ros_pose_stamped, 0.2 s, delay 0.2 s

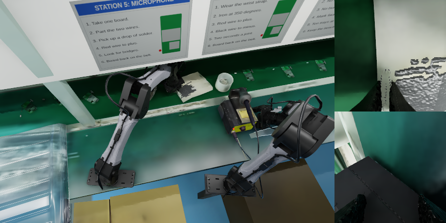R 326 -368 42, 49 58 -66, -71 -18 -68, 51. L 482 -12 -7, 13 -24 -96, 49 -83 27, 9. Camera -102 6 824, 47 3 -88, 6 -100 0
right_pose: {position: {x: 0.3258, y: -0.3684, z: 0.0419}, orientation: {x: -0.766, y: 0.491, z: -0.056, w: 0.411}}
right_gripper: {position: 0.0514}
left_pose: {position: {x: 0.4820, y: -0.0122, z: -0.0068}, orientation: {x: 0.956, y: 0.258, z: 0.031, w: 0.134}}
left_gripper: {position: 0.0089}

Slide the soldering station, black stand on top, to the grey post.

right_pose: {position: {x: 0.3248, y: -0.3661, z: 0.0422}, orientation: {x: -0.766, y: 0.491, z: -0.056, w: 0.411}}
right_gripper: {position: 0.0518}
left_pose: {position: {x: 0.4811, y: -0.0113, z: -0.0106}, orientation: {x: 0.957, y: 0.258, z: 0.025, w: 0.131}}
left_gripper: {position: 0.0000}
